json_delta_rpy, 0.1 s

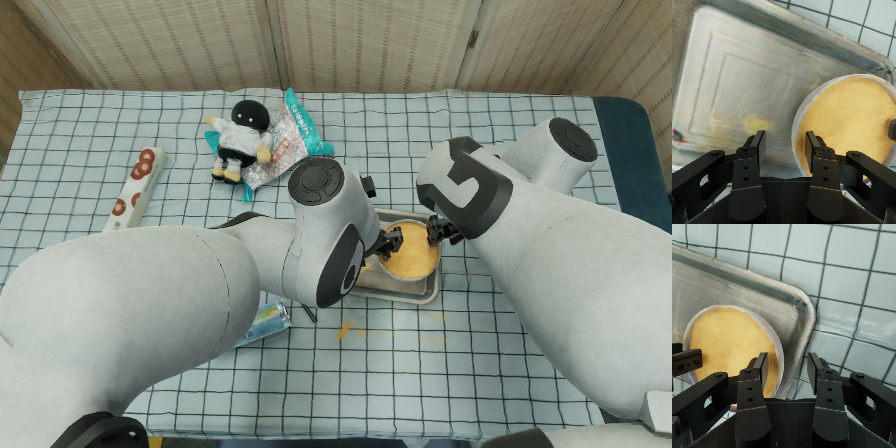R 540 -194 71, -4 27 -96, 21 -94 -28, 36. L 503 -64 59, 4 -26 -97, 20 -94 26, 36. Camera 241 -26 860, 37 4 -93, 5 -100 -2

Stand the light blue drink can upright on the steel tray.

{"right": {"position": {"x": 0.1, "y": -2.5, "z": 8.7}}, "left": {"position": {"x": -0.8, "y": 1.5, "z": 9.0}}}
